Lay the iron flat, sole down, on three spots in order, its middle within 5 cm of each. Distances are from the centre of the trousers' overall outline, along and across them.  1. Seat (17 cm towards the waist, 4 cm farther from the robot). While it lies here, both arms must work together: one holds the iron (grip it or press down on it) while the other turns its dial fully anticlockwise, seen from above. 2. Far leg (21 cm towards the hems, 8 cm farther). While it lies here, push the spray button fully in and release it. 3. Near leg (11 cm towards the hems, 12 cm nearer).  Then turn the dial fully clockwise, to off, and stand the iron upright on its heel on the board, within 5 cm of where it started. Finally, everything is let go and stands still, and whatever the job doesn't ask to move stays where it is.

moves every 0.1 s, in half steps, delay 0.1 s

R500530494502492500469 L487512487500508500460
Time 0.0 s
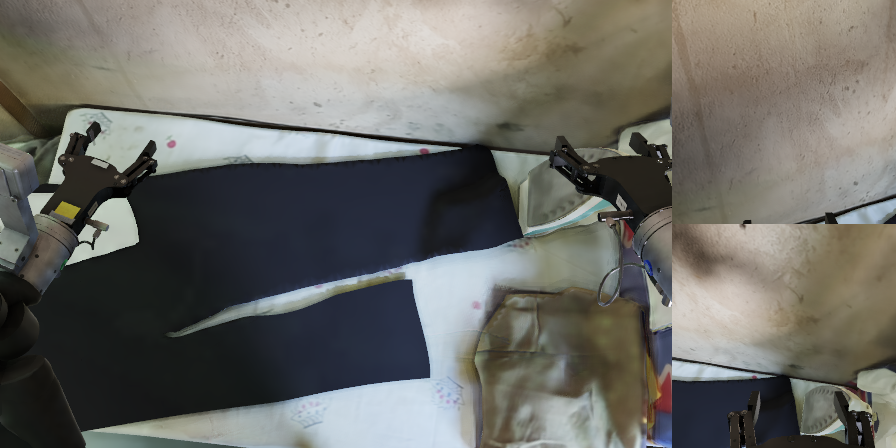C571 R565641323495558581600501505070e620601207 L431672340534527590593503464071e424697212

R501558488502486500469 L472524474498516500460
R499576482498486502480 L458534469496516502460
R499576482500484502500 L458534469496518502460
R499578480500484502500e521618477 L458534467496518502472
R497574482498486504500 L458534469496516502489
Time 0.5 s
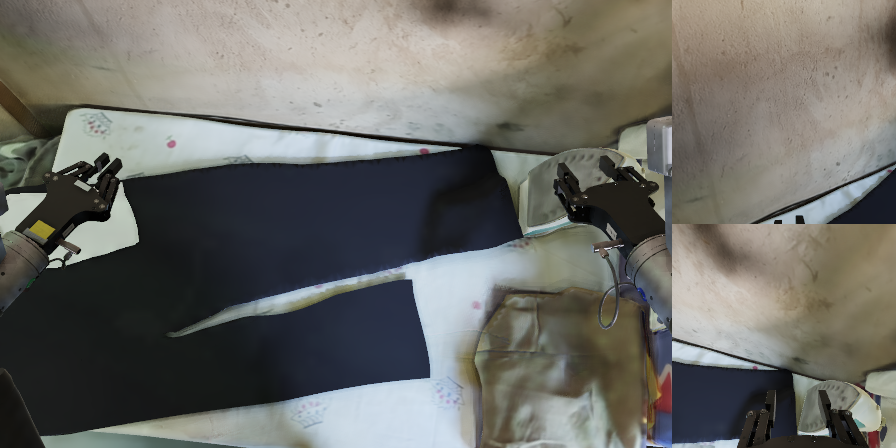C571 R566657321486556582598498518040e624619203 L424678332549528583586503448000e416693207

R497574484498488504500 L460532469496516502500
R501578482500492504500e490624467 L460532469496518502500
R499576482500494506500e484610463 L460532471496518502500e442460476
R501576482500498506500 L460532471496516500500e436454474
R505576482500504504500 L460540467494518502500
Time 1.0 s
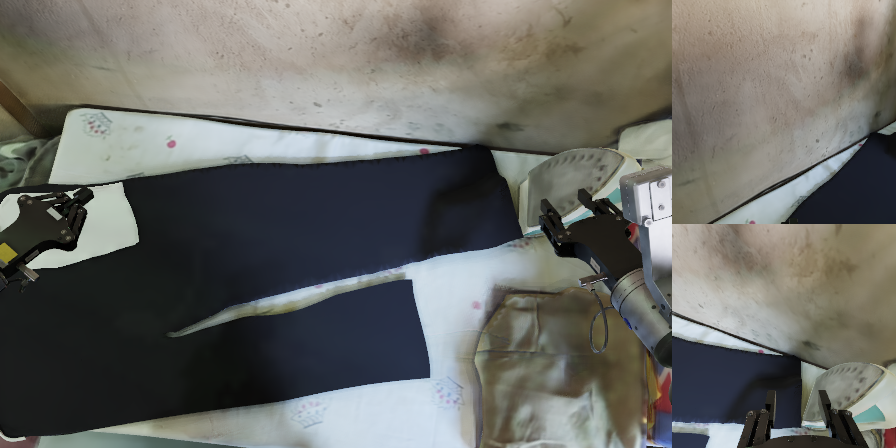C571 R567674318479554582597498526040e624644196 L416684324562530573576502435000e405686203

R503576480498506504500 L462536466496518502500
R499578480500508504500 L460532471496518502500e451456493
R499580480502512504500 L460530469496518502500e444448496
R499580478500514504500 L462536466494518504500
R493574478502520502500e490524495 L462538466496518502500
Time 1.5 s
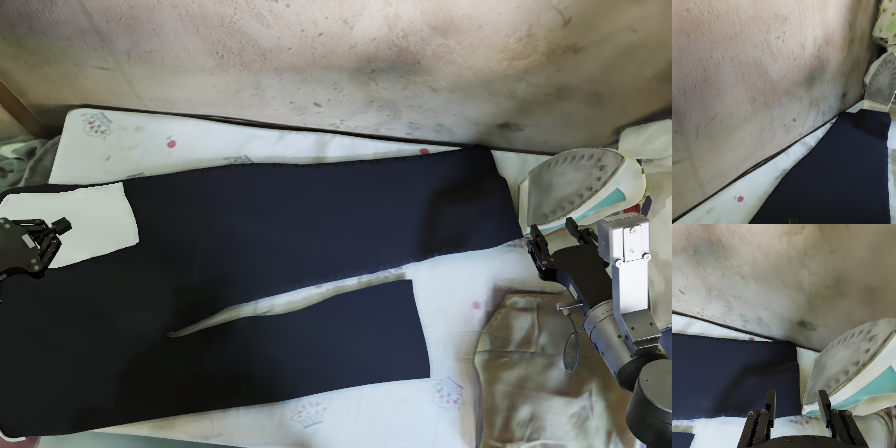C571 R568692314486550585599499516040e620654190 L407692315573532560563502422000e393675202

R491566481504522502500e484538499 L464534468496518500500e432414504
R483554483504516504500 L466536470494516502500e428400509
R489530493502510504500 L477532479492510505500
R492524495502510502500 L481528481492510505500
R496520496504512500500 L485516483498510500500
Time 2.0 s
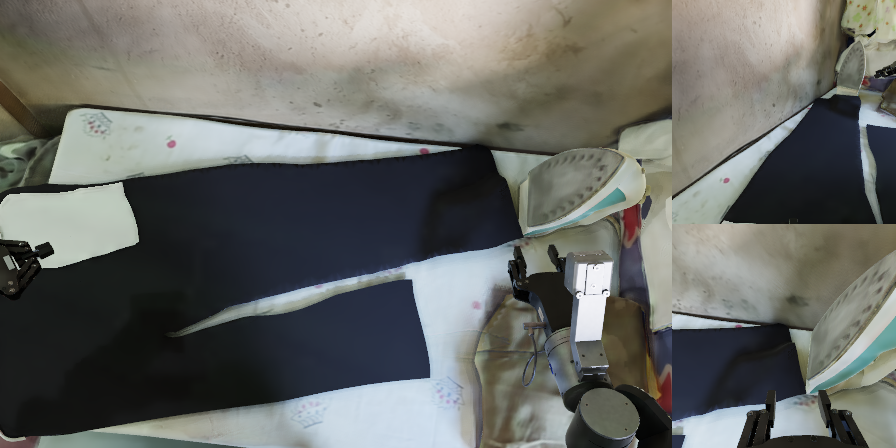C571 R568703311499547588600499502040e615662188 L401697309580532550553501415000e381659204

R491526493502510502500 L483520483496510502500
R494520496502508502500 L485522483494508502500e472438526
R496516496502508502500 L487520485494506504500
R496512498502508502500 L489518487496506502500
R496512498502506502500 L491510491e484448533
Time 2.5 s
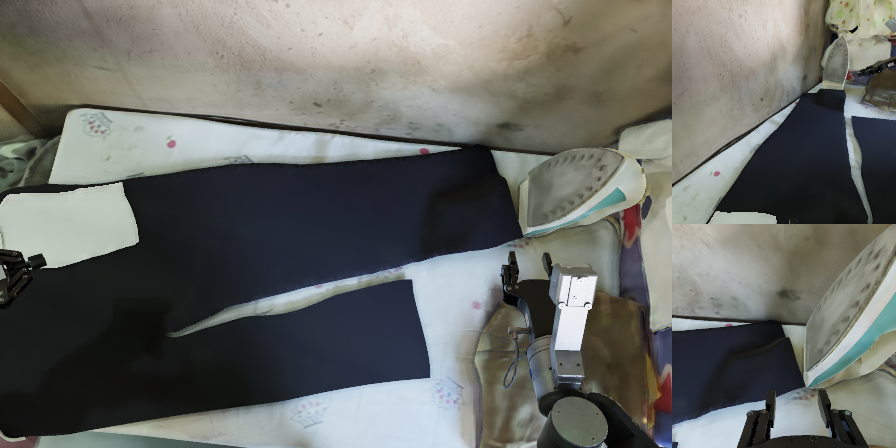C571 R566708309506546589600500494040e611668187 L397699307583532545548501412000e376647210

R498512498502506502500 L489518487494506504500
R498512496 L491518487496506504500
R498508498 L493512490
L498508494e497482514
L500504498
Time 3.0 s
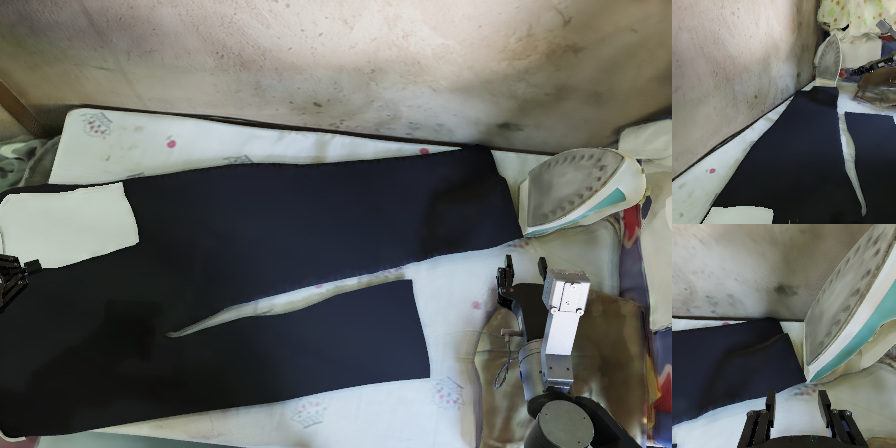C571 R566710309508545589600500491040e609671186 L396702305584534542545501410000e373638216

hold
hold
hold
R521520509504516498500
R543540517510528497500
R527536512506520502500
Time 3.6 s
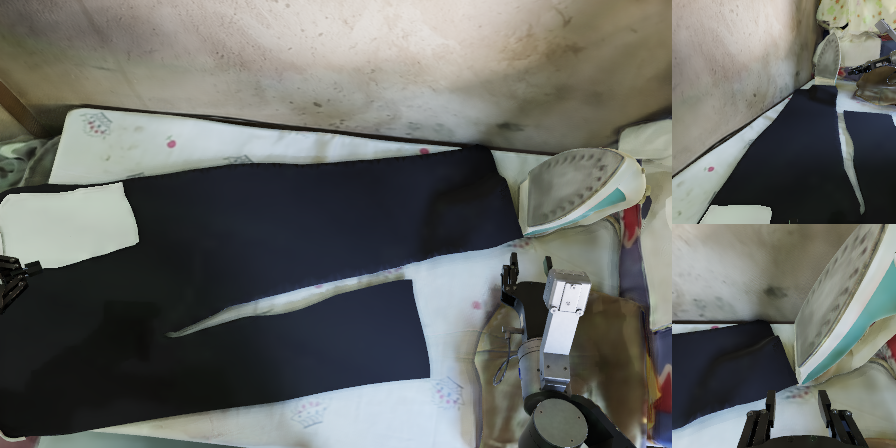C571 R570713311517541590598500481040e606675187 L396702305584535542544501410000e373637217

R531536514504522500500
R543540521508530497500
R531536514506522500500
R516528531502510502500
R518528553502506500500
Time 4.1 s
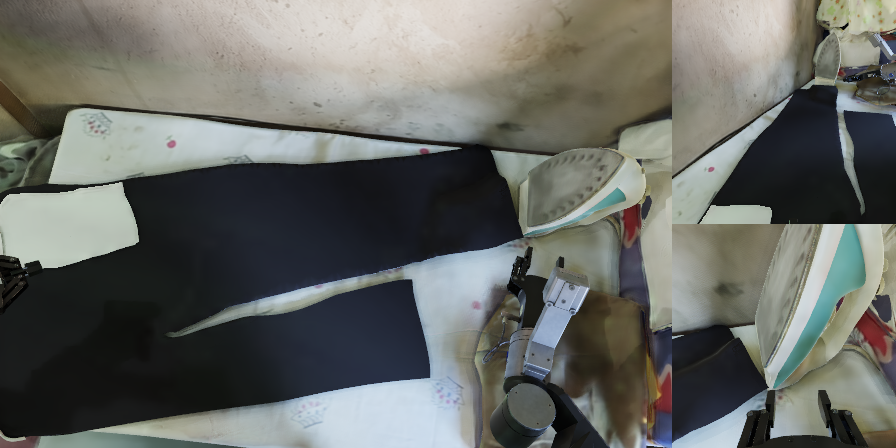C571 R578722315533537587594500465040e596685190 L396702305584535542544501410000e373637217

R510520557
R501506552
R495498548
R495496546
R495494544
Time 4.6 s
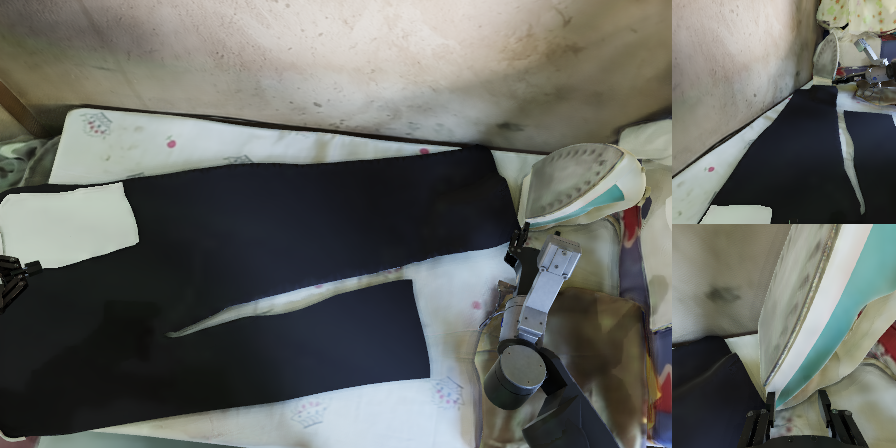C571 R579725327534537586593500464040e592690199 L396702305584535542544501410000e373637217

R495494544
R495496544
R495496544
R495496538
R494494532
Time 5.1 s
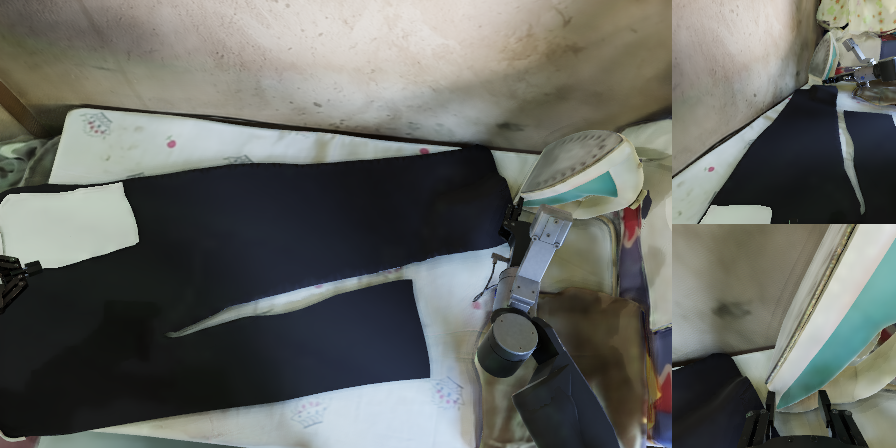C571 R577725337534537586593500463040e589692205 L396702305584535542544501410000e373637217

R497496488
R499494448502502502500
R501502450
R524502464509508509500e516490467
R550490471519516517500e514490465
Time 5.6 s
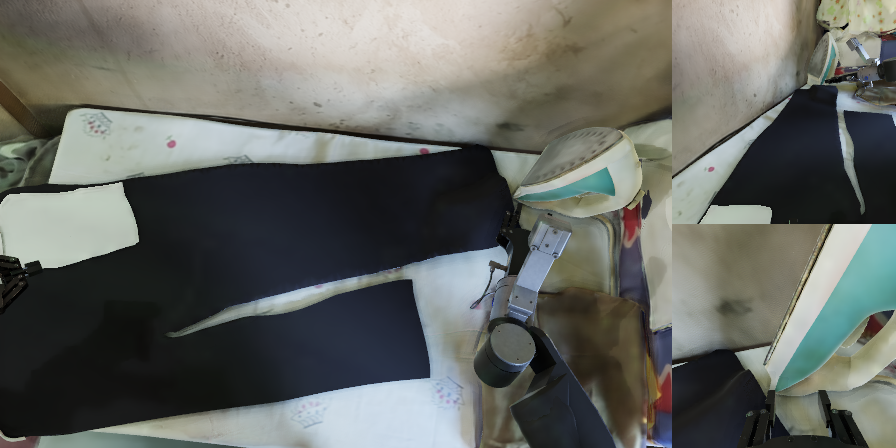C571 R578723331535534587592506461040e589692202 L396702305584535542544501410000e373637217

R541498477513512511500
R533500482511510509500
R537496484513512513500
R539498483511512513500
R523502488507508508500
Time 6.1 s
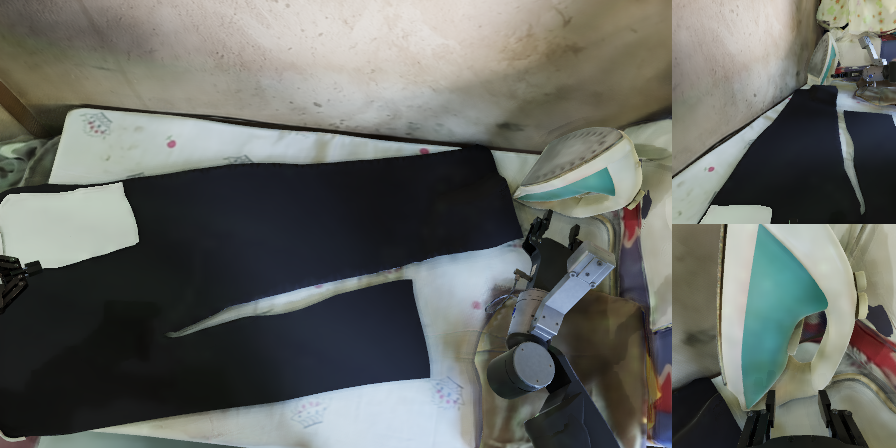C571 R588721327541527587586521453040e590690197 L396702305584535542544501410000e373637217

R517502491506506506500
R517500491506506506500
R521500491504506506500
R518500493504506506500
R516500493504504506500
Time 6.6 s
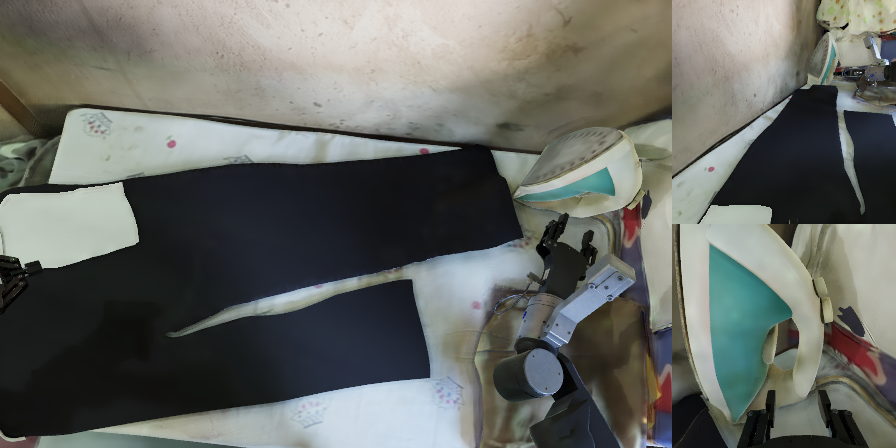C571 R592721325544524586582528450040e590690194 L396702305584535542544501410000e373637217

R514502493504504506500
R517500491504506506500
R514500493504504504500
R506502496
R502504498
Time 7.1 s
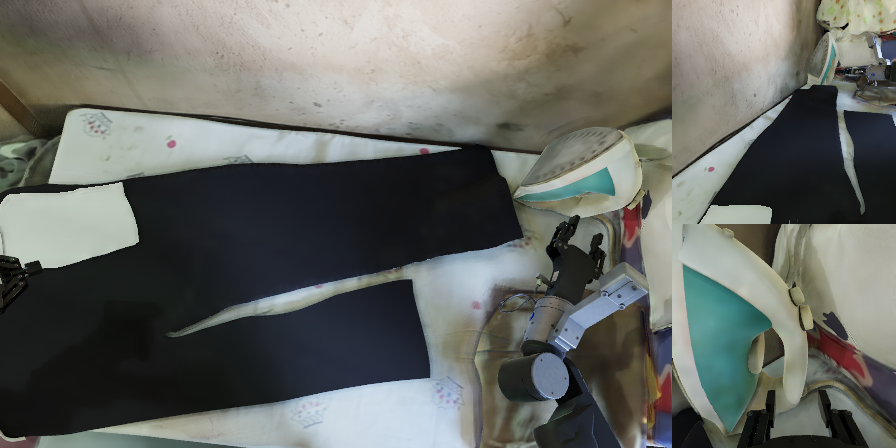C571 R595720324546523586579533449040e589691193 L396702305584535542544501410000e373637217

hold
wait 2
R507504510500502500500
R514508523500504500500
R514508531500504500500
R514508533500504500500
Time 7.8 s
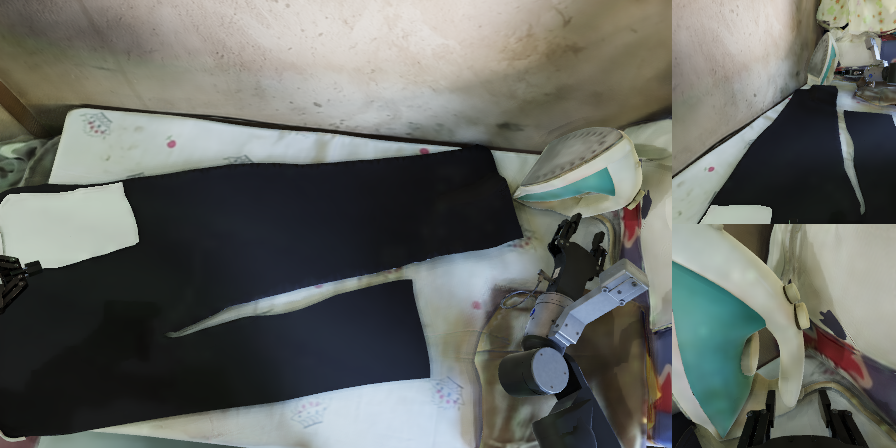C571 R597722327548523585578533447040e588692196 L396702305584535542544501410000e373637217

R514508533
R514504531
R510502523
R509502519
R509502517
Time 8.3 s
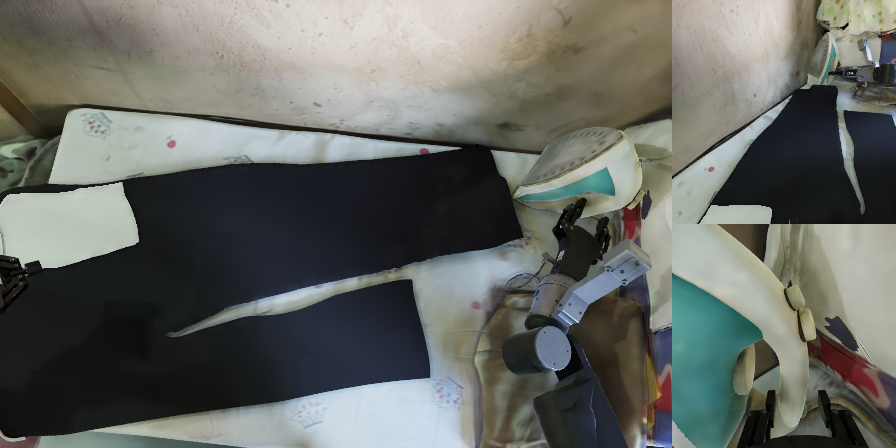C571 R600724333549523584578533446040e587693201 L396702305584535542544501410000e373637217

R509500515
R507500514
R507500514
R507500516
R507500514
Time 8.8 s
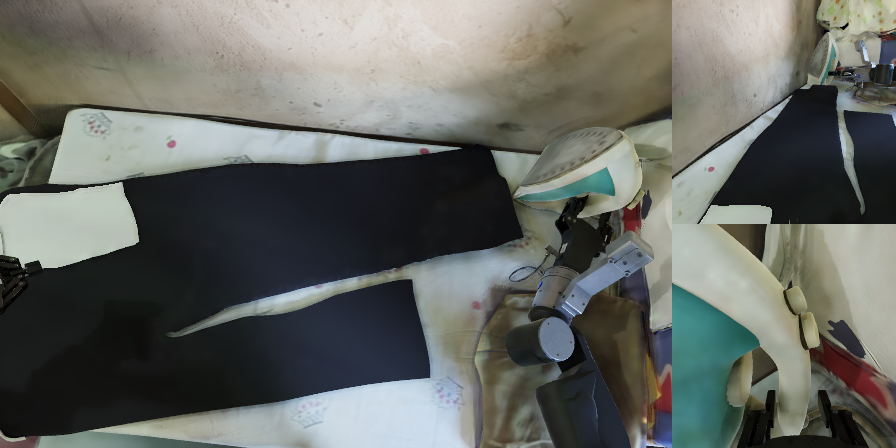C571 R602725336549523584578532446040e587693204 L396702305584535542544501410000e373637217

R503498508500500500460
R500498504500500500460
R502500502500502500473
R502500502500502500473
R502500500500500500473
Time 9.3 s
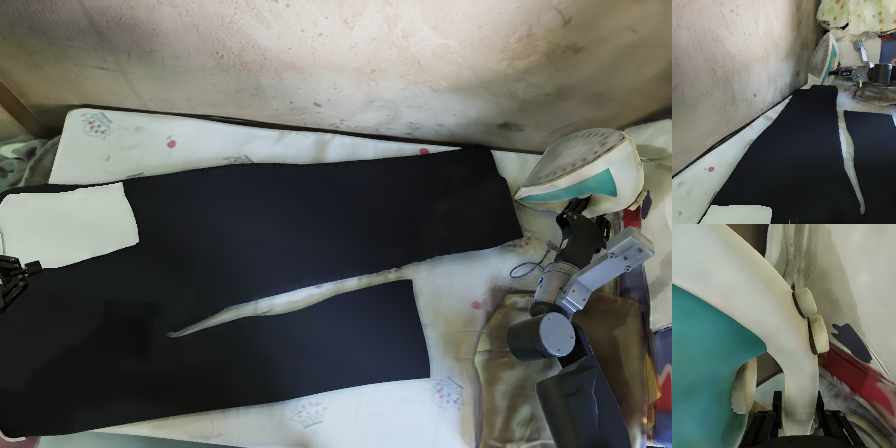C571 R602725337549523584578533446027e586693205 L396702305584535542544501410000e373637217

hold
hold
hold
hold
R494474496489504489490
R486448493478506475490
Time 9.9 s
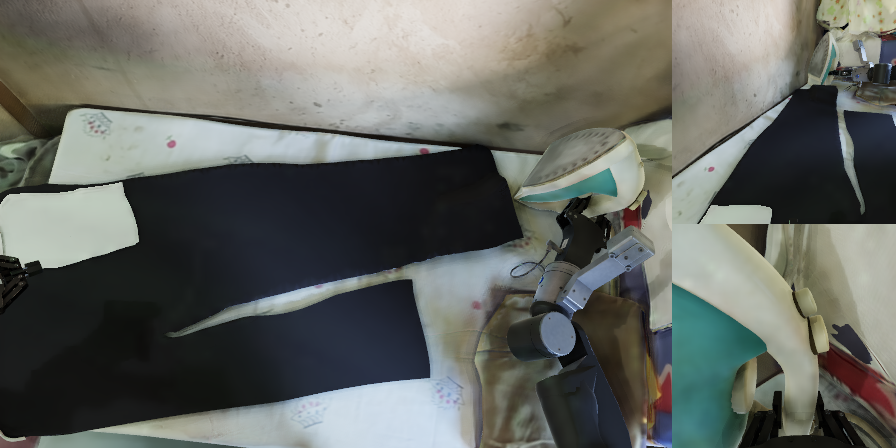C571 R602724336551525582578528444027e587693205 L396702305584535542544501410000e373637217

R468426500480496471490
R458418507484490473490
R473434510497492482490
R475430512497492482490 Le499488510
R468426504488490475490 Le499486510
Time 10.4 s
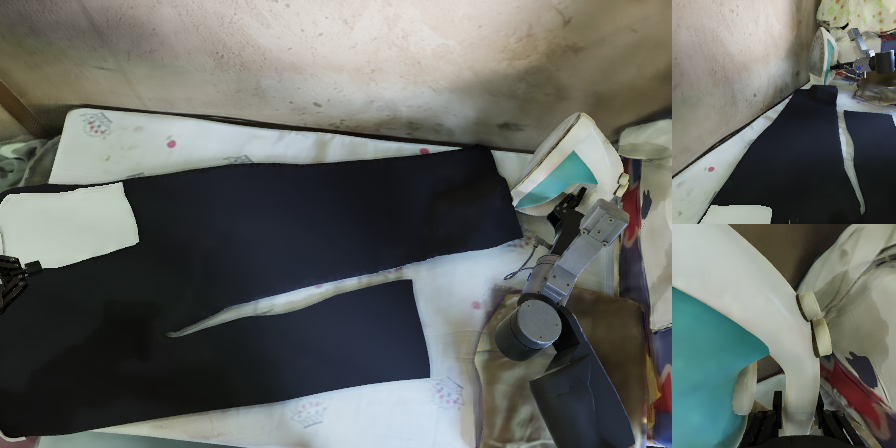C571 R596714334554530579583499444027e590691208 L396701305584534542545501411000e373637217

R473432510497490484490 L500502498
R471430512499490482490
R466430506490488475490
R449422509494480472490
R449426509498478472490e511492511
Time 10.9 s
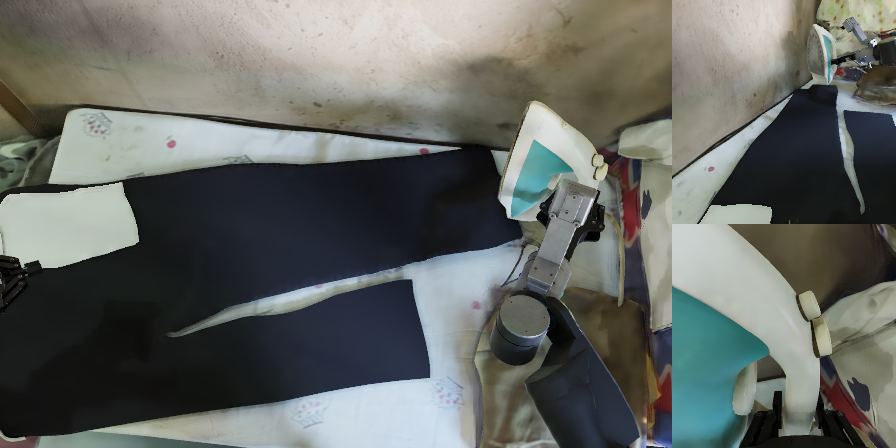C571 R586702334550528582586475456027e594689211 L396702305584535542545500411000e373636218

R448440507498476472490e512490507
R446450508498474474490
R449450509498472474490
R449448509500472474490 Le499490510
R448446507500474472490 Le499490510
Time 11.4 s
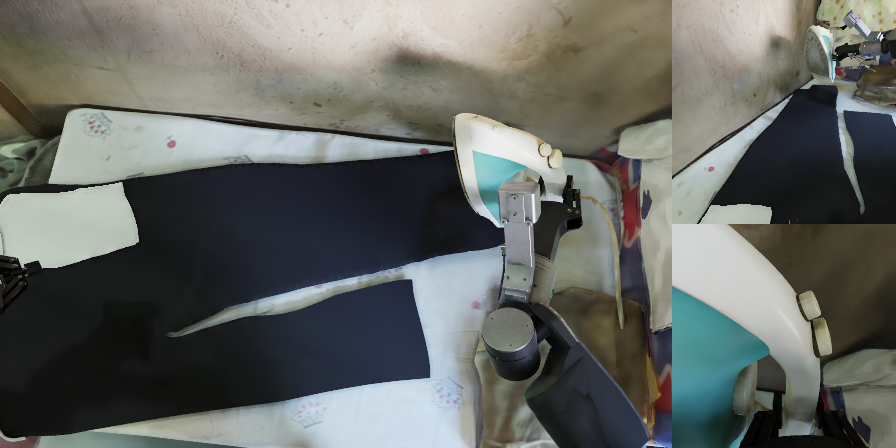C571 R573694335536524590585451480027e599684214 L396701305584534542545501411000e373635218

R446448508500474472490 L500504496
R444446508502472474490
R444444508502472474490
R440446506504474474490
R436446506508474473490
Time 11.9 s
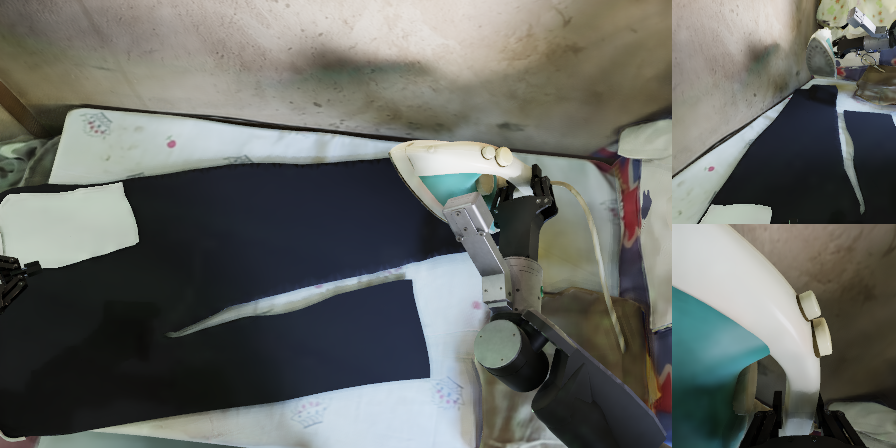C571 R560688335519523596572431502027e606677219 L396702305584535542545500411000e373634219

R430450503510472473490
R428450501510472473490
R426452499512472475490
R426452499515474477490
R452462501511484485490
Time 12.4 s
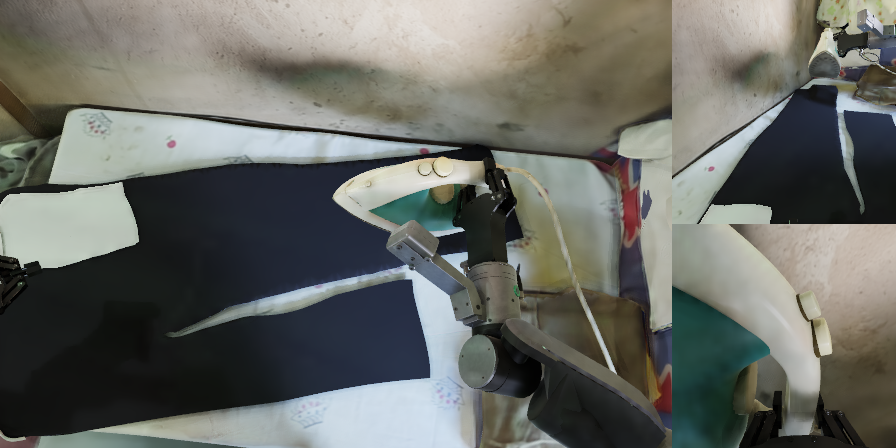C571 R542682334500517599552416514027e609670226 L396702305584535542545501410000e373634219

R448462499513482485490
R434458498517478481490
R446464498513482487490 Le501492508
R446462500513482487490e500476534 Le501492508
R432458496517478481490 L500504498
